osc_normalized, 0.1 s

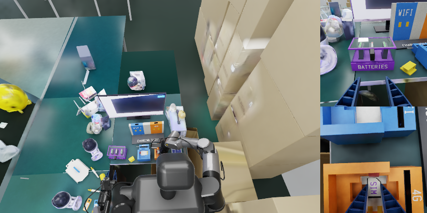R 382 14 36, 1 33 -94, 100 -2 1, 19. L 225 386 96, 98 -9 -18, -9 -100 0, 40. Camera -94 36 1450, 55 -3 -83, -5 -100 0

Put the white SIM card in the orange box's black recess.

[0.008, -0.003, 0.004, 0.001, -0.001, -0.005, 0.66, 0.000, 0.000, 0.000, 0.000, 0.000, 0.000, 0.23]
